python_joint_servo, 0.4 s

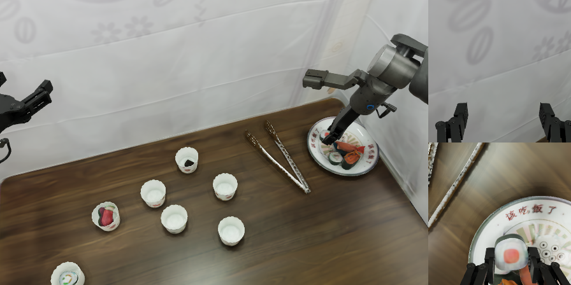R joints 97 59 -111 -75 50 53 47, 489 -381 88, 16 14 -98, 65 -76 -1, 33. L joints -37 36 -2 -105 -40 57 -26, 574 212 416, 82 -56 -14, -56 -83 0, 72. Camera 123 74 801, 52 -20 -83, -36 -93 0
right.servo_j([1.699, 1.022, -1.930, -1.311, 0.870, 0.931, 0.815])
right.gripper.move(0.033)
left.servo_j([-0.645, 0.625, -0.035, -1.838, -0.690, 0.994, -0.453])
left.gripper.move(0.072)

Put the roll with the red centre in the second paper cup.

right.servo_j([1.734, 0.981, -1.917, -1.433, 0.873, 0.989, 0.800])
right.gripper.move(0.019)
